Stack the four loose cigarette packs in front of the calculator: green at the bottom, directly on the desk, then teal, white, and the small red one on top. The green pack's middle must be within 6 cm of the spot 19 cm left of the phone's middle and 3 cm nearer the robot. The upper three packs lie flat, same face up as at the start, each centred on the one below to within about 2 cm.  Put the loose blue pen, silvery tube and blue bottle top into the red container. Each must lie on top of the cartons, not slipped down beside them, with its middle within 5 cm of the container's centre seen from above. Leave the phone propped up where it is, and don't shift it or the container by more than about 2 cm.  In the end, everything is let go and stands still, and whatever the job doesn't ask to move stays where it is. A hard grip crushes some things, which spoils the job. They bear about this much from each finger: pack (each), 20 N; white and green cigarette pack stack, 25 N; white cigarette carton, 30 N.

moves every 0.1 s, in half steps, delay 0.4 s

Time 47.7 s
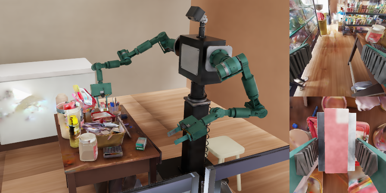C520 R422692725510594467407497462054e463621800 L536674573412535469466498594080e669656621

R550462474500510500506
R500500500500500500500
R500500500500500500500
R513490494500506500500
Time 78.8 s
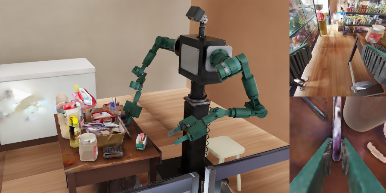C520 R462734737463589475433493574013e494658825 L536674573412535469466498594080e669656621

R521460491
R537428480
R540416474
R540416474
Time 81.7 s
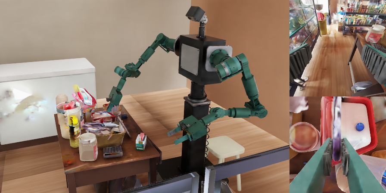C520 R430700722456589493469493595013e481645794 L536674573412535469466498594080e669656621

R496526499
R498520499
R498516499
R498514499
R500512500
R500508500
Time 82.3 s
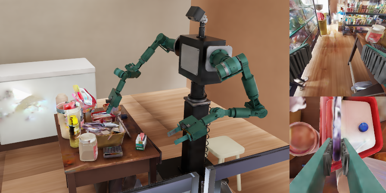C520 R429703722455589492469493595013e481646793 L536674573412535469466498594080e669656621

R500504500500500500514
R500500500500500500510
hold
hold
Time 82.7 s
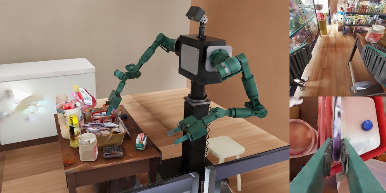C520 R429706721455589492469493595013e482647793 L536674573412535469466498594080e669656621

R500480500
R502462501
R528448493503490499500
R555438484507480498500
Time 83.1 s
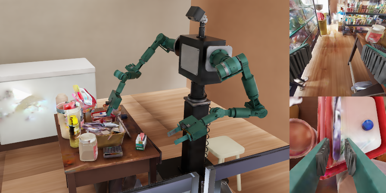C520 R429706721455589492469493595024e482647793 L536674573412535469466498594080e669656621

R569440481509474499500
R575444477508470501500
R577446477508470501500
R577446477511470500500
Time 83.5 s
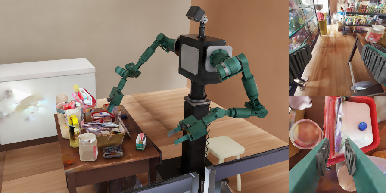C520 R433698721456590492464491593024e481645793 L536674573412535469466498594080e669656621

R544468486506484500500
R508490495
hold
hold
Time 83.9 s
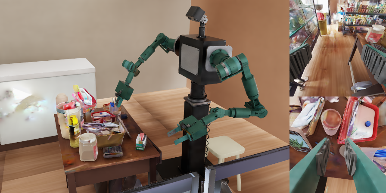C520 R450686716459590489445485582024e479642789 L536674573412535469466498594080e669656621

hold
R500506500500496500500e501502503
R501522496504488500500e504508506
R503544491509478499500e511514506
R504562489511468498500e514520509
R506576489514460497500e519524513
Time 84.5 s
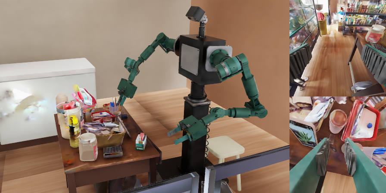C520 R453683714459590488440484579024e479641787 L536674573412535469466498594080e669656621

R510588491514456497500e520526514
R513594494513454499500e522528515
R513596499515454499500e524526515
R514592503513456500500e523524513
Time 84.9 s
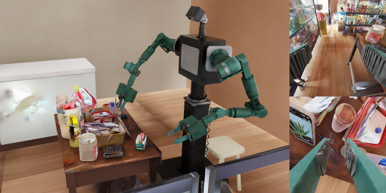C520 R453693712462592487426478563024e481644788 L536674573412535469466498594080e669656621

R517584506511460500500e522522515
R516572508511466500500e520518510
R512552507506474500500e514514507
R507532505504486501500e509508505
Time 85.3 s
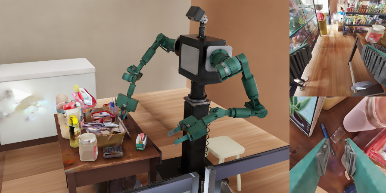C520 R456713711468593485408474530024e486649791 L536674573412535469466498594080e669656621

R503512503e502502501
hold
hold
hold
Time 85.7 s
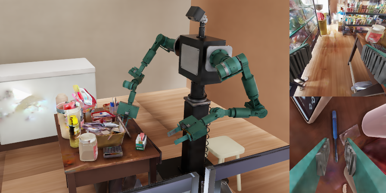C520 R459727712471594484404472507024e490653793 L536674573412535469466498594080e669656621

hold
R498502499
R499504497
R500504500
R501504498
R499504497
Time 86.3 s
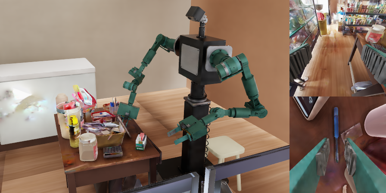C520 R459728712471594484404471505024e490653794 L536674573412535469466498594080e669656621

R498504499
R500504500
R501506498500502500500
R498506499
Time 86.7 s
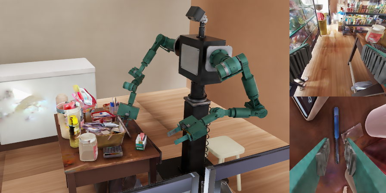C520 R459729712471594484404472506024e490653793 L536674573412535469466498594080e669656621

hold
R498504499500500500495
R501506498500500500495
R501504498
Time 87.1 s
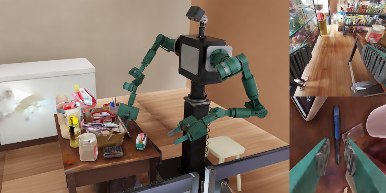C520 R459730712471594484404471506024e490653793 L536674573412535469466498594080e669656621

R498504499
hold
R498504499
R498504499
